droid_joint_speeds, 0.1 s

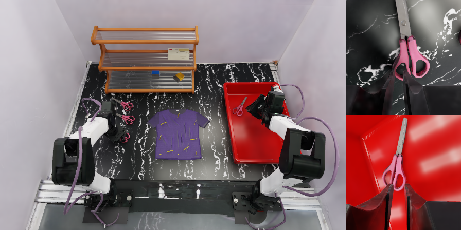R joints -8 94 48 6 -10 27, 421 -329 73, 78 5 -63, -30 -85 -44, 17. L joints 1 87 47 -37 -7 -51, 268 302 23, 23 12 -97, 79 -61 11, 13. Camera -142 32 947, 51 2 -86, 2 -100 -1

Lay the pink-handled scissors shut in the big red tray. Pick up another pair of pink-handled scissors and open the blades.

[0.06, -0.11, 0.16, -0.27, 0.04, 0.04, 0.81, 0.00, 0.01, -0.03, 0.02, 0.00, 0.00, 0.85]
